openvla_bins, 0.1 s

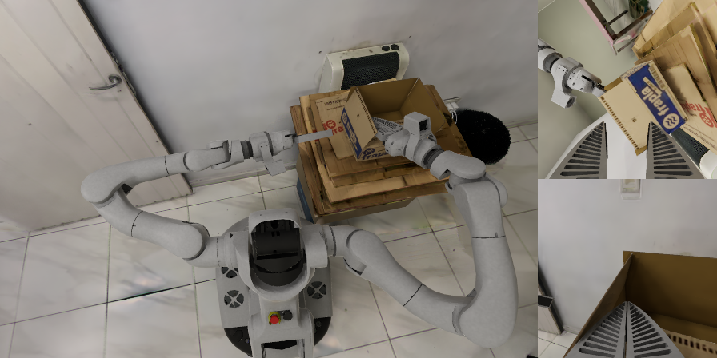R 335 -188 931, -40 -54 74, 89 -40 19, 0. L 175 -144 913, 96 -22 15, -18 -11 98, 62. Camera 1735, -1 -46 -89

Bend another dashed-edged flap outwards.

124 128 126 128 128 128 0 127 128 128 125 128 130 135
